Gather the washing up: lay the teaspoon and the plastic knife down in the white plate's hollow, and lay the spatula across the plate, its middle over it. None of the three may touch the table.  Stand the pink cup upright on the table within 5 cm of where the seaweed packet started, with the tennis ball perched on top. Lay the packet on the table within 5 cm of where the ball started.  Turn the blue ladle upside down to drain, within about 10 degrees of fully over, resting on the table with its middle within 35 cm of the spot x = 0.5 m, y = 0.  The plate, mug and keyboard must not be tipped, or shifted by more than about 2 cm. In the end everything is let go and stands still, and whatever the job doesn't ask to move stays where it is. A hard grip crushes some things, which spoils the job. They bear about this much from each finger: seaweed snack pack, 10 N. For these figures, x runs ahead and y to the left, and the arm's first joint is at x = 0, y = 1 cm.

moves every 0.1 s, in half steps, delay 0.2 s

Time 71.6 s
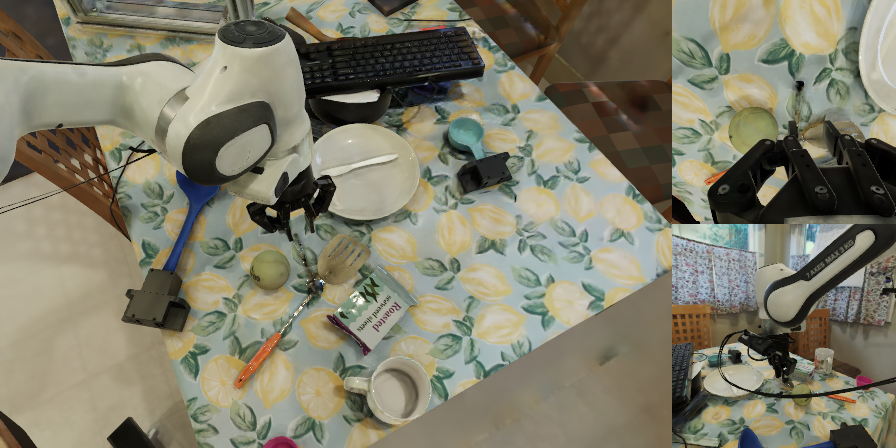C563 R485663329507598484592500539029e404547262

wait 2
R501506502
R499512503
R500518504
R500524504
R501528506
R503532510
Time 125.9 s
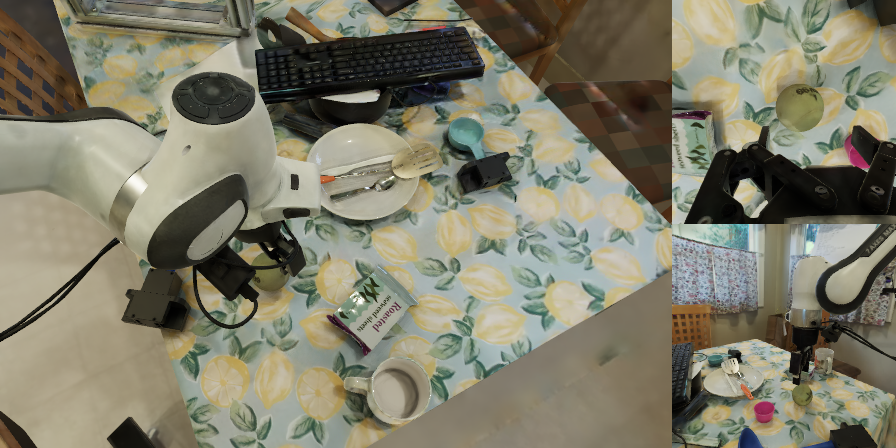C563 R472658317499600500425500566083e415525238

hold
hold
hold
hold
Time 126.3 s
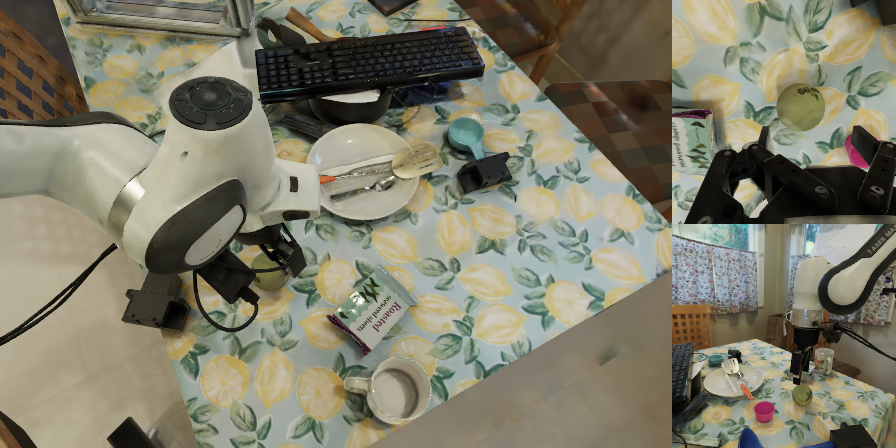C563 R472658317500600501425499566083e415525238

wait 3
R502524499
R503546496
R503564498
R504576500
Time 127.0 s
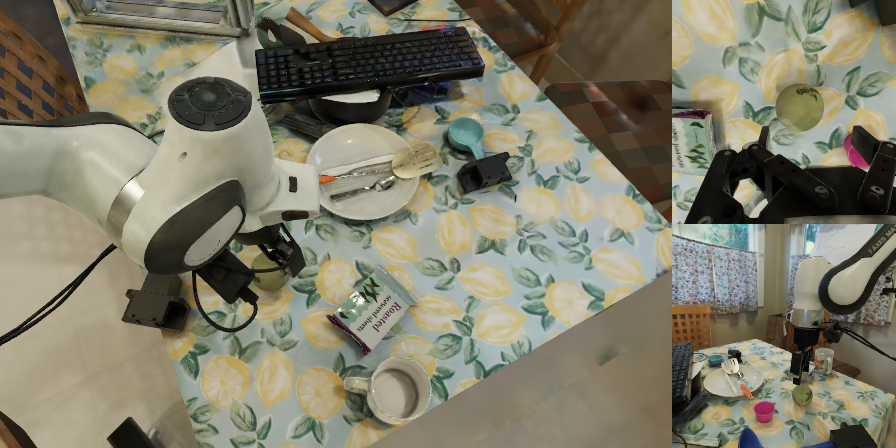C563 R472660316500600501425499566083e416526238

R505576504
R504570507
R504558507
R504546507
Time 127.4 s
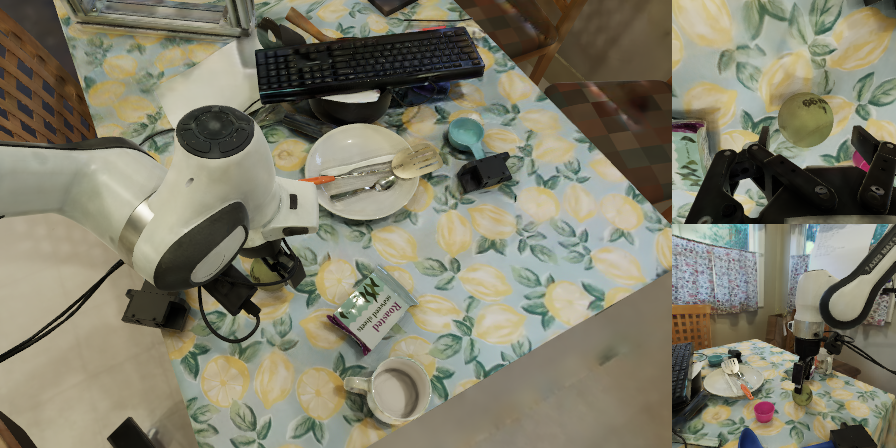C563 R472669315500600500424500565083e418529241

R505532509
R506520510
R506514510
R506512510
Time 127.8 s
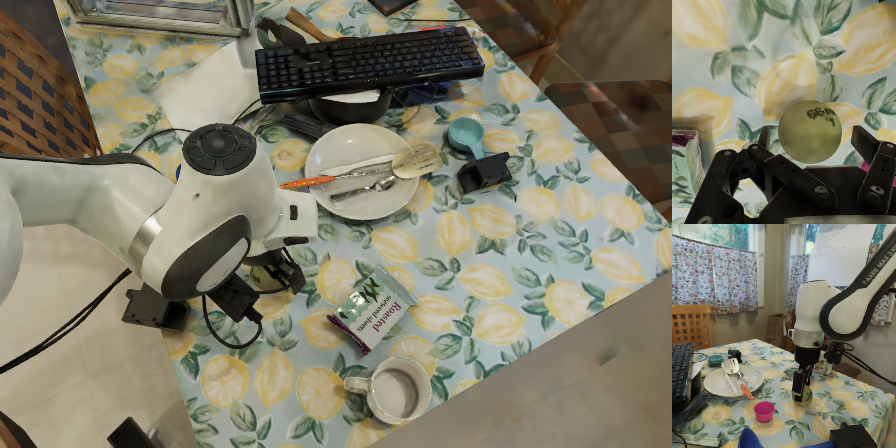C563 R472673315500600500424500565083e419531243

R506512510502500499460
R506512510500500500460
R505512509500500500460
R503510510500502500460
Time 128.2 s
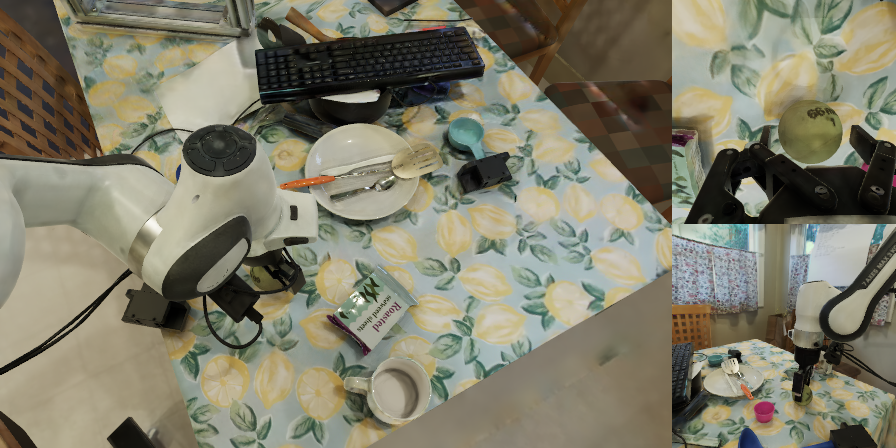C563 R472673315501600501424500565071e419531243

R501508506500502500460
R500510504500502500460
R499510503498500501460
R498508501498500501460
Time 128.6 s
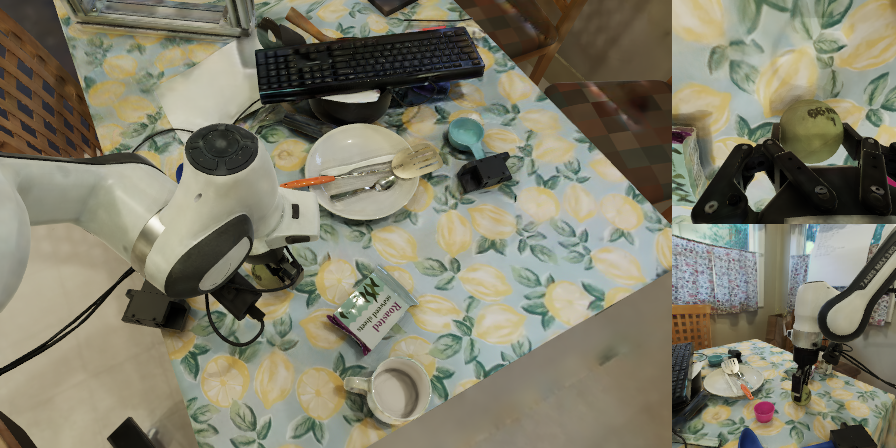C563 R472673316501600501424500565062e419531243

R498508501
R497508499
R497508499
R497508499
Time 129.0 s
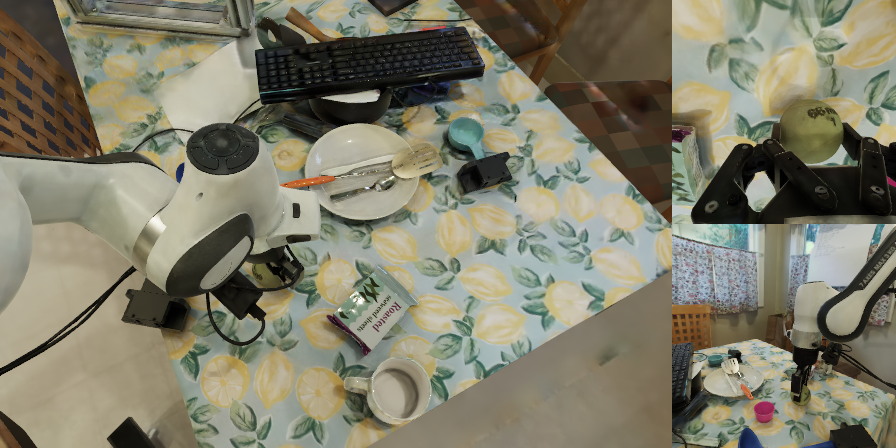C563 R473673317501600501424500565062e419531243

R495496496
R494484494
R494462494
R493442492
R492422491
R491406489
R489422485
R490442483
